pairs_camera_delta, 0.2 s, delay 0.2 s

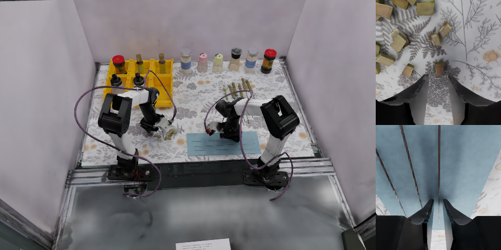R 234 69 1380, -1 60 80, -3 -80 60, 13. L -178 23 1388, 22 70 68, -53 67 -52, 27. Camera 1155, 0 -61 -79

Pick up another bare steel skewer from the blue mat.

R: position x=-1 y=-6 z=-9 rotation rx=+0.4 ry=+0.4 rz=+0.7 grip=-13 | L: position x=+4 y=-2 z=+0 rotation rx=+0.0 ry=-3.5 rz=-4.7 grip=+1
